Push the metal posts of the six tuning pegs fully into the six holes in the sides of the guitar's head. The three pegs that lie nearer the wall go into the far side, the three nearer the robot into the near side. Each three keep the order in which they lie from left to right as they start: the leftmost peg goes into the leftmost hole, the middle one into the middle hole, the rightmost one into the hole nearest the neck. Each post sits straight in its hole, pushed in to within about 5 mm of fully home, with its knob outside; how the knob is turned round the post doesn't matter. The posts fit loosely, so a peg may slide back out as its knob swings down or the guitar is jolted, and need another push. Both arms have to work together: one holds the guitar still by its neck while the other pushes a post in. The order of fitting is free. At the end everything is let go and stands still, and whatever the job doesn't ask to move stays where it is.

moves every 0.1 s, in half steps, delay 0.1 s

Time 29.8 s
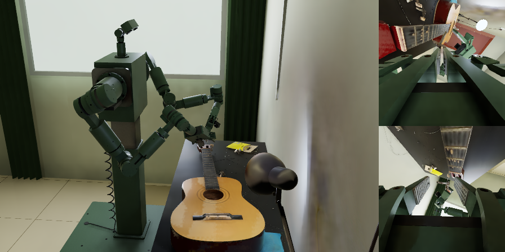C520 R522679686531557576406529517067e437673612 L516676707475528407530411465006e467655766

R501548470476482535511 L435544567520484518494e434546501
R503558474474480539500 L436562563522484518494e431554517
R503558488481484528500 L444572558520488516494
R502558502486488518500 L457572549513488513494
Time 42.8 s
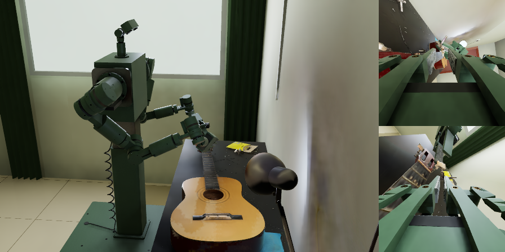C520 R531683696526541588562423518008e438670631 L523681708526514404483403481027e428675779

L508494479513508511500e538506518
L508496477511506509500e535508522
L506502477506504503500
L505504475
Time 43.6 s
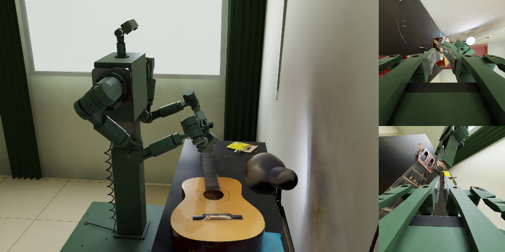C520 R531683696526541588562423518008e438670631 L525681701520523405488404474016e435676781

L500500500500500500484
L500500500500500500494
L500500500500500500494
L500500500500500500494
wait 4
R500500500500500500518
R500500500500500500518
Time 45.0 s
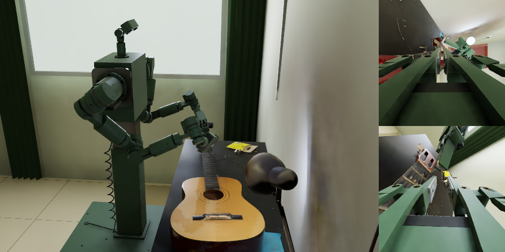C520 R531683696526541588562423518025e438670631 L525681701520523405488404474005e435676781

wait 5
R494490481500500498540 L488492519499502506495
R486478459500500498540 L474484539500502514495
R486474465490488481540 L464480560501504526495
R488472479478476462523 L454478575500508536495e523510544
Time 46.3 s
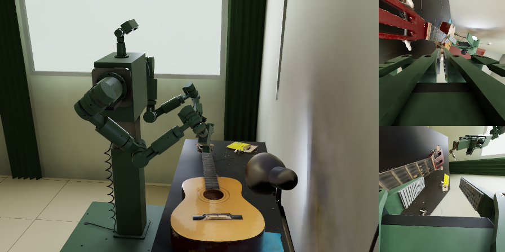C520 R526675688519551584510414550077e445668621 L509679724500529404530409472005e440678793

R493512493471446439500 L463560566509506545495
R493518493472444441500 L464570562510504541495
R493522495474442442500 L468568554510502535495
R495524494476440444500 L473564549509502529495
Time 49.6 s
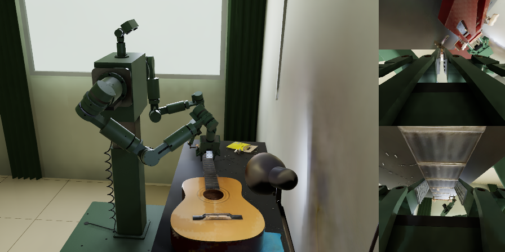C520 R521700685498576564400500497052e457661607 L499704744479538410564435458005e446678808

L503496494530506501495
L501496494530508501495
L508498497518506500495
L516498498506502499495
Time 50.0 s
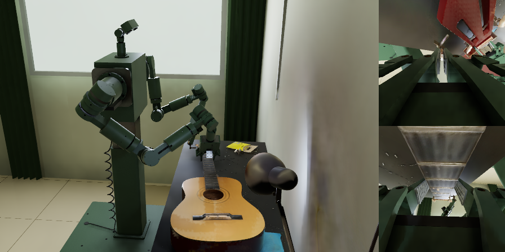C520 R521700685498576564400500497052e457661607 L500703743475555420561445443005e451677807

L510498499
hold
hold
hold
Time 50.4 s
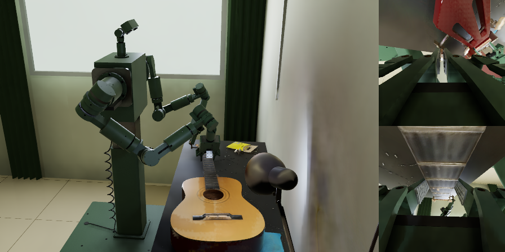C520 R521700685498576564400500497052e457661607 L501703743475556421561446442005e452677806

L498502500502494498495
L496502498504486496495
L498502498502492498495
L502502500
L506500499
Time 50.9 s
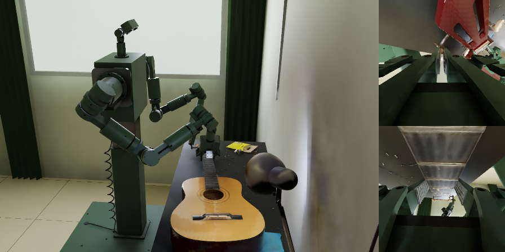C520 R521700685498576564400500497052e457661607 L501703743480557421564446445005e449678805

L508498499
L510500501
L510500501
L506500501
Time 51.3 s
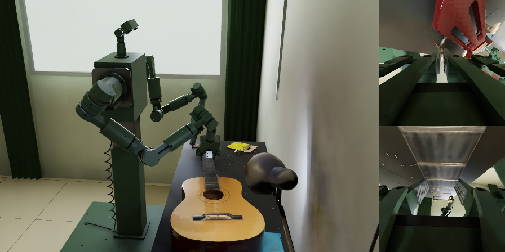C520 R521700685498576564400500497052e457661607 L503703743480557421564446445005e450677806

L502500500
hold
hold
L510498501
L518498500498498500495
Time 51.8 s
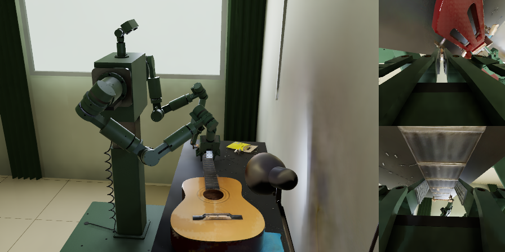C520 R521700685498576564400500497052e457661607 L504703743480557420564446445005e451677806

L518498500
L516500500
L516500500
L514500500
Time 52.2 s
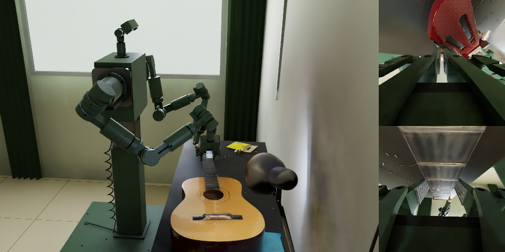C520 R521700685498576564400500497052e457661607 L508703743481557420564445446005e454676806

L508500501
hold
hold
hold
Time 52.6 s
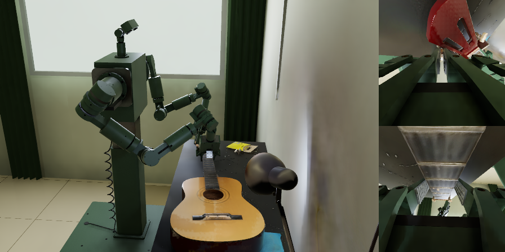C520 R521700685498576564400500497052e457661607 L509703743481557420564445446005e455675806

L502500500
L504500502
L504498502
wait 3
L500500500502500500523
L500500500502500500523
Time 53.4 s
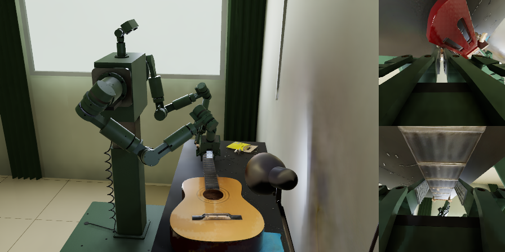C520 R522700685498576564400500497052e457661607 L509703743481557420564445446008e456675807

L500500500500500500519
hold
hold
hold
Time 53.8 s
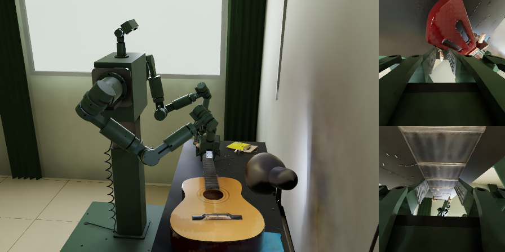C520 R521700685498576564400500497052e457661607 L510703743481557420564445446027e456675806

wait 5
L500500498504500500489
L498500496506502499489
L498500496508502499493
L498500496510500499500
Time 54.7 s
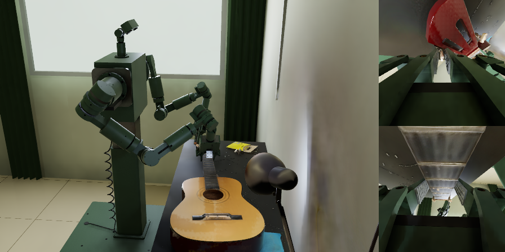C520 R521700685498576564400500497052e457661607 L509703743480561423563448443014e456675806

L498498496508500499500
L498498498508500501500
L498500498510500501500
L498500496510500499500
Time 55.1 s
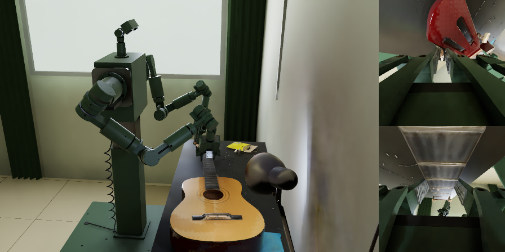C520 R521700685498576564400500497052e457661607 L509703743480565427563452439014e457675805

L498498496508502499500
L498498498508502499500
L498498498510500499500
L498500496510500499500
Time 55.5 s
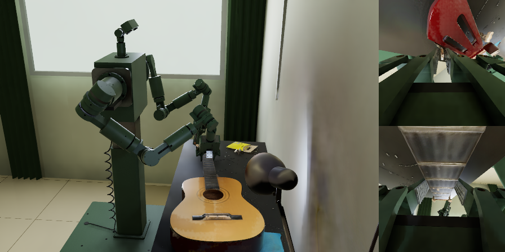C520 R521700685498576564400500497052e457661607 L508703742480570432562455436014e459674804

L500500496504500500495
L500498498500500500495
hold
hold
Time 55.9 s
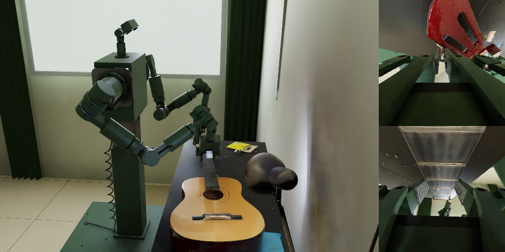C520 R521700685498576564400500497052e457661607 L508703742480571433562456435009e459674803

hold
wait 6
L500500500500500500490
L500500500500500500490
L500500500500500500495
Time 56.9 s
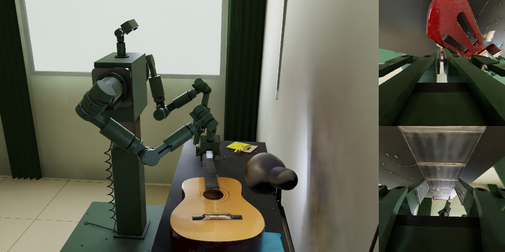C520 R521700685498576564400500497052e457661607 L508703742480571433562456435005e459674803

L500500500500500500495
L500500500500500500495
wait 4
L500500502490500501495
L500500504480500502495
L501502506478500502495
L501502506478500502495
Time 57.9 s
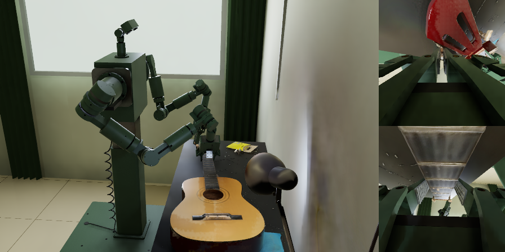C520 R521700685498576564400500497052e457661607 L508703742479563425563450441005e457675805

L501502506478500502495
L501502506478500502495
L501502506478500502495
L501502506478500502495
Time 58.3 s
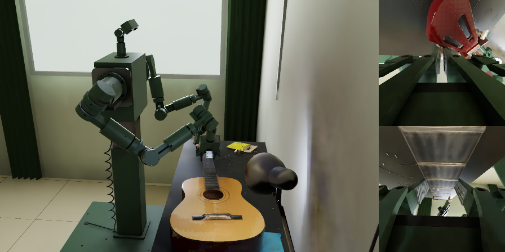C520 R521700685498576564400500497052e457661607 L508703743478548415564441450005e455675808

L501504506478500502495
L501504506478500502495
L501502506478500502495
L503502506478500504495
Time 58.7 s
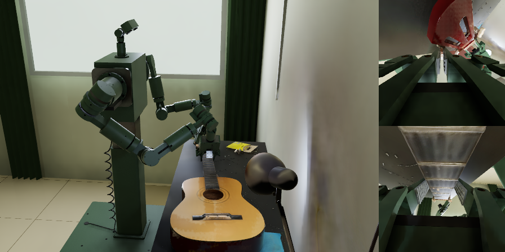C520 R521700685498576564400500497052e457661607 L508703744477532408565435461005e455675810

L504502504488500501495
L504500502
hold
hold
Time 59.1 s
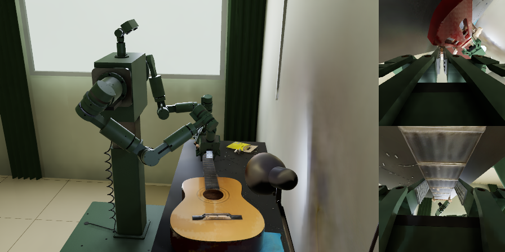C520 R521700685498577564400500497052e457661607 L508704745477527407565433464005e456675811

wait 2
L502500502500500500523
L502500500500500500523
L500500500500500500520
L500500500500500500505
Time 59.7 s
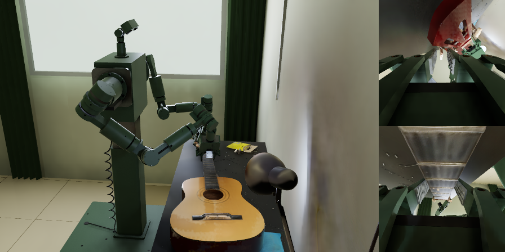C520 R521700685498577564400500497052e457661607 L509704745477527407565433464027e457674811

hold
hold
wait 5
R500500500500500500527 L507492527
R500500500500500500527 L514484555
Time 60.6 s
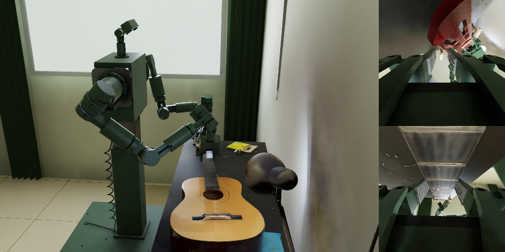C520 R521700685498576564400500497056e457660607 L509703747477527407565433464027e458674813

R500472500500502500521 L519476550500502498500
R500442500500502500505 L520470540499502494500
R509438493493490493460 L521466488496504482500
R516442484486480483460 L517462436491506473500
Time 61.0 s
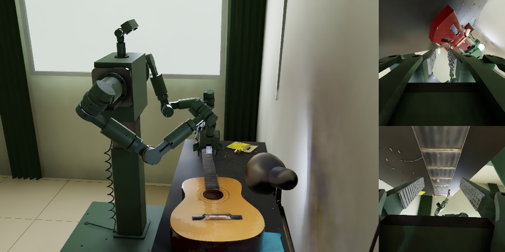C520 R522691684498578563400502494067e461656607 L513697753477527407560428464027e462672815

R520458480475464471461 L517456412488510463500
R524476475464448462481 L517452400487512455500
R523486473460440464500 L515450398487512453500
R524492475458438468505e538438540 L515452400487512453500
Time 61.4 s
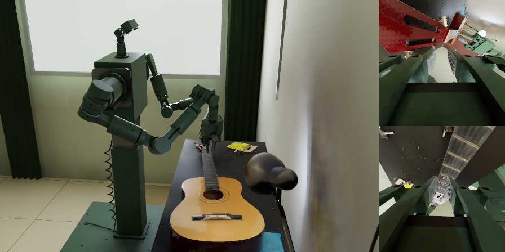C520 R526685679500591541413520455026e471644610 L517687732478526406530410468027e464671805

R524494475459436474500e530438551 L515452400489512457500
R520494478457434478500 L516452402490510461500
R522498476458432482500 L512462424493506473500
R524502475456432487500 L508474447496504484500
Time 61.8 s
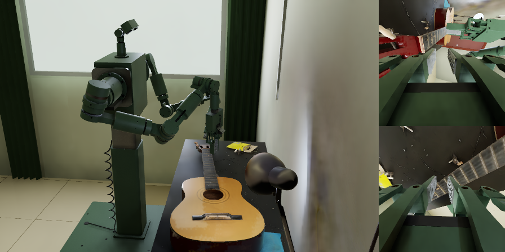C520 R530685673503599510453510413026e477631620 L521677712479525406501404474027e466669796

R523510473459436490500e495472565 L505486473497502492500
R521520474463440494500 L499496494
R516554476478468502500
R515582472489492509500
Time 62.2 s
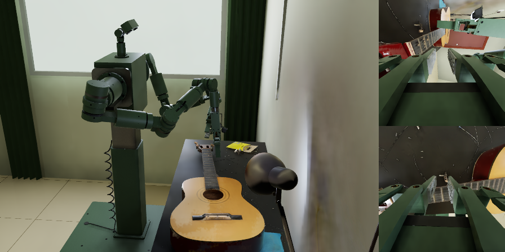C520 R535691667508599486491487401026e476626629 L521675708479525406497403475027e467668794

R508574477495498507500
R502558486e485528510
R501530494e489518509
R496508502
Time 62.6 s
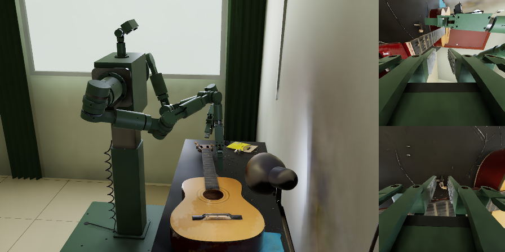C520 R537704664506599484492484402026e474630632 L521675708479525406497403475027e467668794

hold
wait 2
R499516494498496500500
R497534490496494502500
R497536492
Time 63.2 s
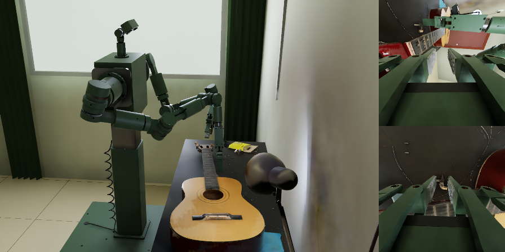C520 R537707663505598483495483402026e474631632 L521675708479525406497403475027e467668794

R499532494
R499528494
R499524494
R500514496
